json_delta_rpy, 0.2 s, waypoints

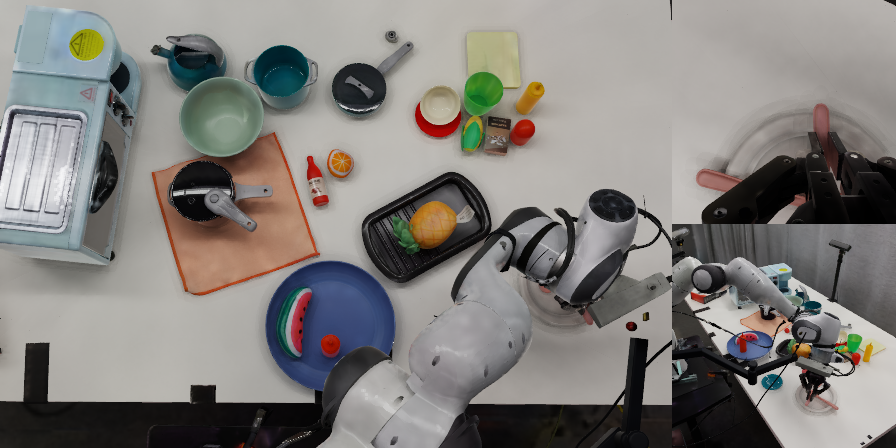R 434 -549 59, -36 -18 -92, -45 89 0, 12. Camera 302 -82 1384, 21 1 -98, 2 -100 0

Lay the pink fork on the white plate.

{"arm": {"position": {"x": 7.8, "y": -7.8, "z": -5.0}, "rotation": {"roll": -0.2, "pitch": -0.2, "yaw": -0.7}, "grip": 0.00}}
